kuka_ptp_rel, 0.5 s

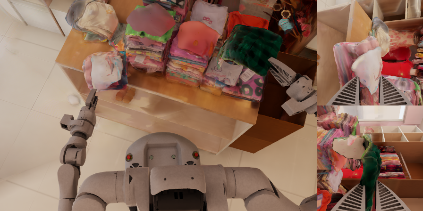R joints -112 -49 54 -94 -18 64 14, 447 -403 439, 82 57 -3, 3 2 100, 18. L joints 123 18 -25 -137 -121 10 24, 437 323 197, 91 -12 -41, 40 -5 91, 40. Camera -49 48 1365, 34 -1 -94, -4 -100 0

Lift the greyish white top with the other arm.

R: GRIP(0.0)
L: PTP_REL {A1 -0.08, A2 -1.00, A3 1.75, A4 3.80, A5 2.81, A6 1.53, A7 -7.05}
L: GRIP(41.1)
